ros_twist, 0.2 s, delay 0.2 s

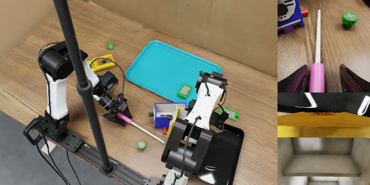R 239 -202 163, -9 16 -98, -97 -26 5, 70. L 200 57 20, -9 -87 -48, -100 8 5, 45. Camera -259 -285 1067, 48 29 -83, 51 -86 -1

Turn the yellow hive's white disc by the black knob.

right_twist: {linear: {x: 0.000, y: 0.000, z: 0.000}, angular: {x: 0.00, y: 0.00, z: 0.00}}
right_gripper: {position: 0.029}
left_twist: {linear: {x: -0.042, y: -0.032, z: 0.116}, angular: {x: -0.18, y: 0.22, z: 0.15}}
left_gripper: {position: 0.046}
